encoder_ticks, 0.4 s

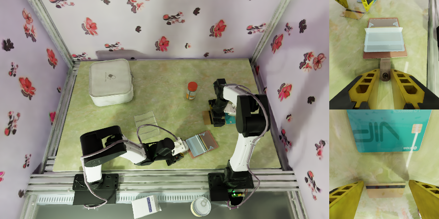R joints 3 112 70 -48 -2 90, 338 -277 14, -1 4 -100, -100 -6 1, 90. L joints -72 107 35 31 -1 -1, 140 -85 13, 27 -71 -65, -94 -35 0, 20. Camera -170 0 972, 50 -1 -87, -1 -100 0
2083,3322,2839,1504,2020,3077,90,1228,3261,2450,2401,2038,2039,20

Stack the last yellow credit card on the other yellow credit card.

2107,3243,2809,1452,2021,3065,90,1228,3261,2450,2401,2038,2039,16
